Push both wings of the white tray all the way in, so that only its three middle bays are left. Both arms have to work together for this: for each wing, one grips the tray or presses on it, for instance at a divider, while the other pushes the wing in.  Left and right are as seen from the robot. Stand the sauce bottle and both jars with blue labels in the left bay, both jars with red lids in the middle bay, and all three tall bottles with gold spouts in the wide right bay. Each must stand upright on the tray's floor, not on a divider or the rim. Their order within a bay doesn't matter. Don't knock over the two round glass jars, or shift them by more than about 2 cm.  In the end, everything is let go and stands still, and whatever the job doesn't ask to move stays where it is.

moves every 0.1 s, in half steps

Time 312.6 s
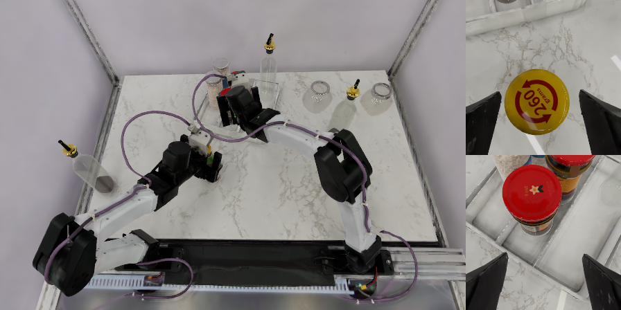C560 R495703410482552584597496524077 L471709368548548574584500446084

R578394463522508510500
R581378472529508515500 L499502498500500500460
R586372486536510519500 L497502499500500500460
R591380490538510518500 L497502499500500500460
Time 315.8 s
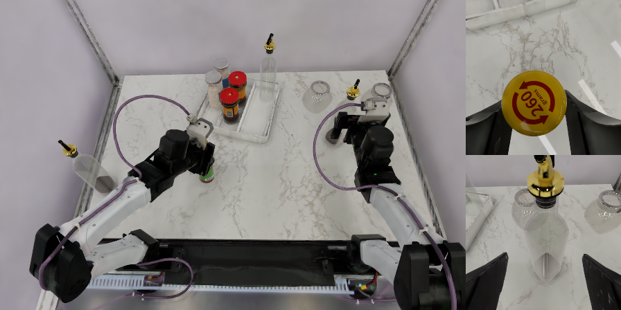C560 R577683386505512599600501494077 L469699366545557569584500445048

R501438506521492497500 L512428521520498486490
R504442511521494497500 L512428521518498487490
R505446513521494497500 L513428523520498486490
R504446516521494497500 L515428522520498486490
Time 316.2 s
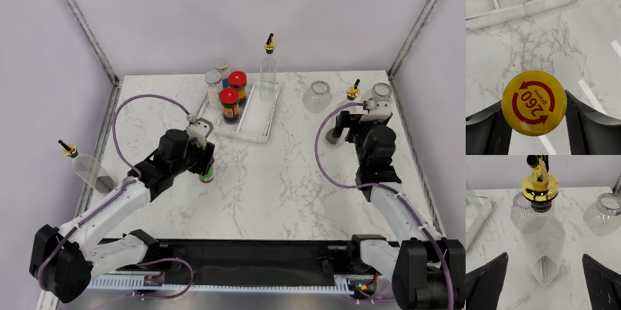C560 R579683387505511599600501495077 L469698366545556569584500445048

R503442514521494497500 L515432522520500486490
R499440510520494495500 L513448518515500489490
R497438506520494495500 L510470513509500492490
R495436503520494495500 L507490508
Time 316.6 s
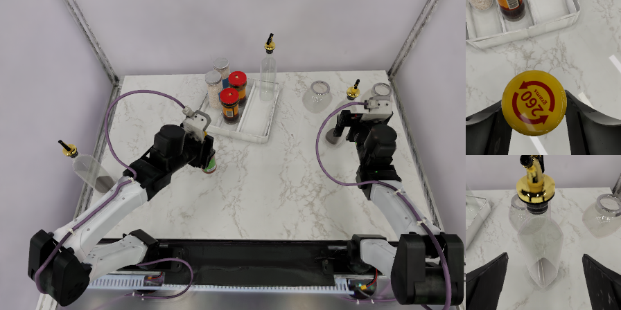C560 R580684388505510599600501495077 L471690368548548573584500445048

R495436503520494495500 L502502503
R495438503519494496500 L501506502
R495438503519494496500 L500506500
R497440502519496496500 L500506500
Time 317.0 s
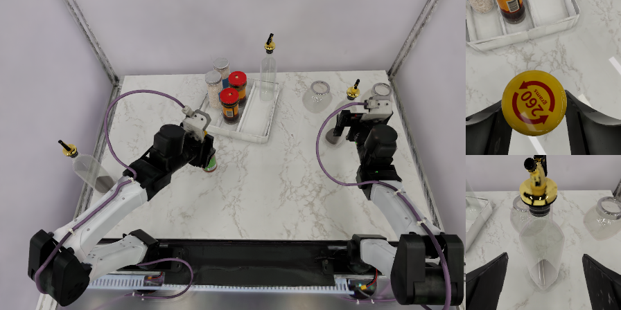C560 R579682388504509600600501496077 L471690368548547574584500445048

R498444504517498497500 L500508500
R499456503513498499500 L500508500
R499476503507500501500 L500508500
L499508498
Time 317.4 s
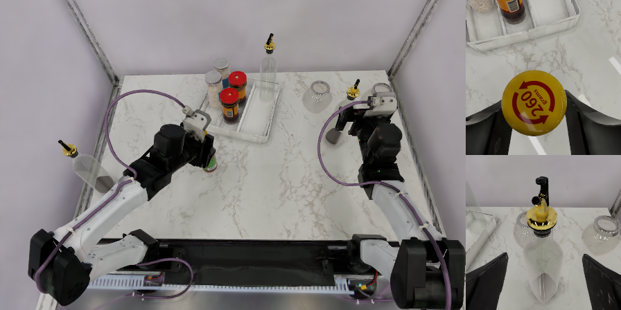C560 R579675389502500600600500498077 L471690369548547574584500445048

R500510500 L499506498
R499510498 L499506498
R499510498 L499506498
R499510498 L499506498
R499510498 L499506498
R499510498 L499506498
R499510498 L499506498
R500510500 L499506498
R500510500 L499506498
R502510499 L499504498
R500508500 L499504498
R502508499 L499504498
R500508500 L499504498
R502508499 L499504498
R500508500
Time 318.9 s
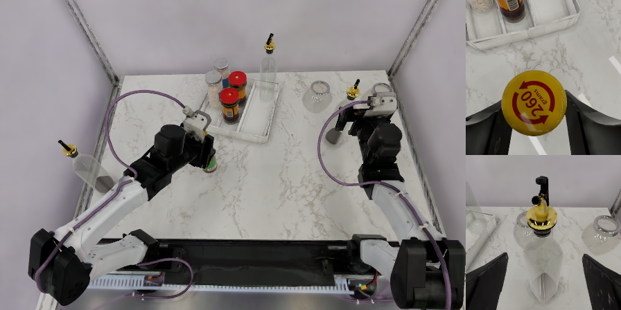C560 R579675389503501600600500497077 L471690368548548574584500445048

R500506500
R500506500
R502506499
R502504499
R500504500
R500504500 L497496520
L497494539
R502504499 L495488567500504500490
L495470588503506498490
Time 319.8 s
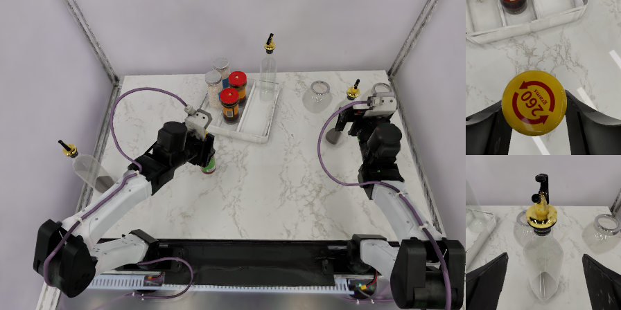C560 R579676389503501600600500497077 L470696373546554571585499447048

L501446591511510496490
L507434593517512493490
L510436591517516493490
L507444593513516495490
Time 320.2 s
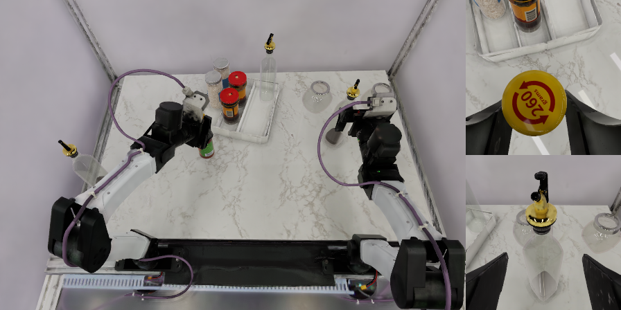C560 R579676389503502600600500497077 L468693386547552571584498446048

L502450597511516496490
L500452597511516496490
L501452591511516496490
L504454592511516496490
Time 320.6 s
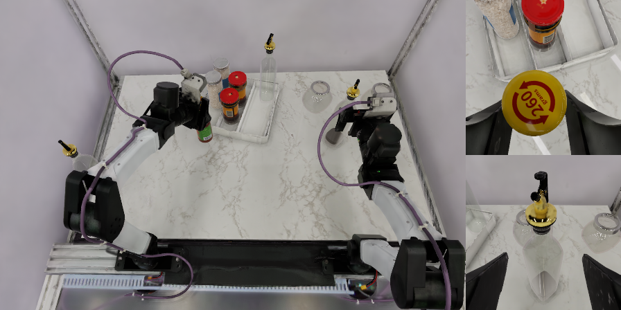C560 R579676389503502600600500497077 L467691401548552570583498444048

L507456593510516497490
L507458590510516497490
L508462587507516496490
L508470583503516498490
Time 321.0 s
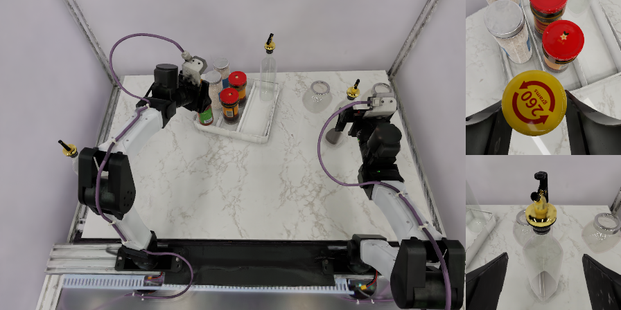C560 R579676389503502600600500497077 L467689417551549570581499442048

L509474573503514498490
L509492557502514499490
L507506537502512499490
L505502518499512498490
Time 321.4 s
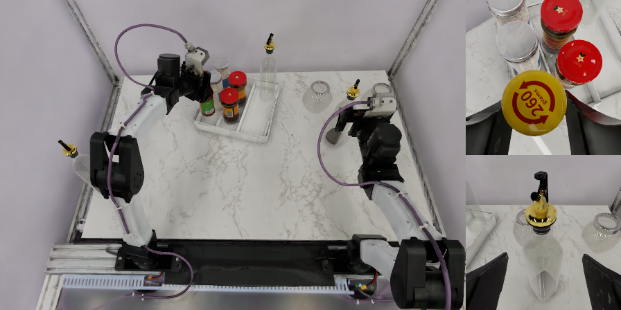C560 R579676389503502600600500497077 L468693426553550569580499440048

L503490510501510497490
L503470505505510497490
L502456503510508497490
L502454503510508497490
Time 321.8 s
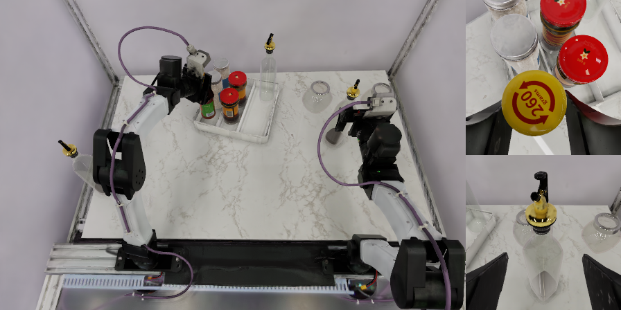C560 R579676389503502600600500497077 L468695427553551567579498439048

L502458503507508496490
L501480502507506496490
L500508500505506497490
L502546495
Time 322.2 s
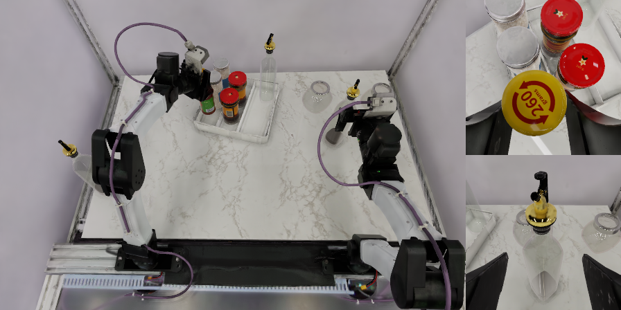C560 R579676389503502600600500497077 L468692428556548568578499437048

L502570492
L501568490
L501568493
L502560499
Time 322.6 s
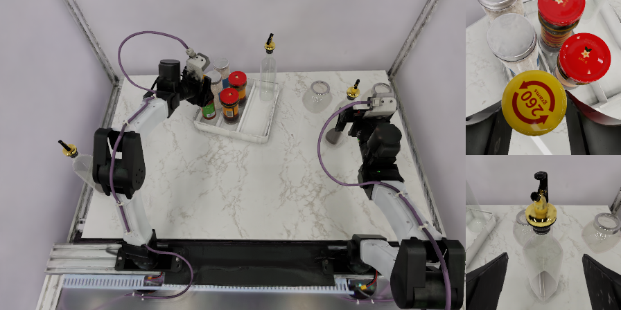C560 R579676389503502600600500497077 L468698427556548567577499436048

L502560499
L501560497
L499560494
L499554494
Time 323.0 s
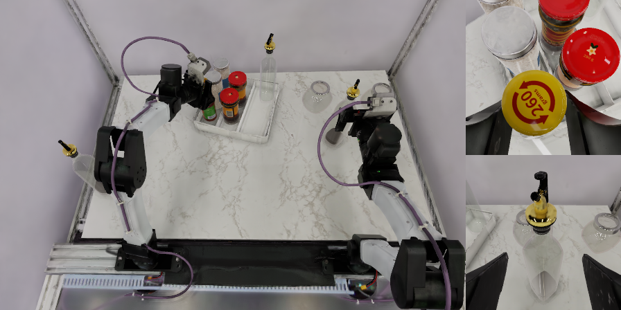C560 R579676389503502600600500497077 L469702428556547568577499436048

L499550494
L499550494
L500552491
L499552489
